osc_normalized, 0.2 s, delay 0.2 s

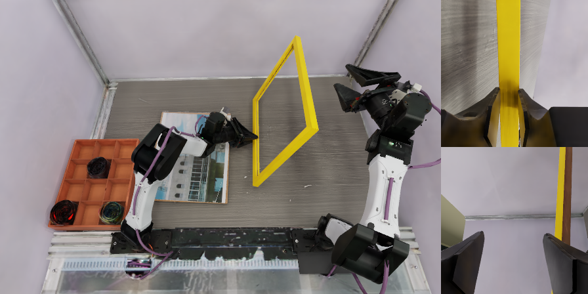R 343 -310 415, 95 30 4, 2 9 -100, 64. L 382 -92 56, 42 -82 -38, 9 -38 92, 20. Camera -172 15 954, 50 2 -87, -1 -100 -2

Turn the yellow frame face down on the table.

[0.031, 0.091, -0.009, 0.022, -0.017, 0.066, -0.43, 0.003, -0.004, 0.014, -0.013, -0.007, 0.002, 1.00]
